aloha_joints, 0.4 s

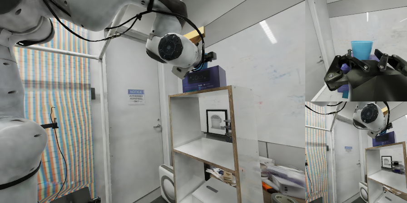R joints 29 -10 -44 -114 119 141 50, 693 -132 454, 94 30 15, 31 -95 -1, 88. Camera 153 -453 247, 56 83 4, 83 -56 -7
[0.503, -0.178, -0.774, -1.987, 2.082, 2.456, 0.875, 1.00]

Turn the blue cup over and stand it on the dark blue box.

[0.447, -0.446, -0.725, -2.165, 1.912, 2.538, 0.883, 1.00]
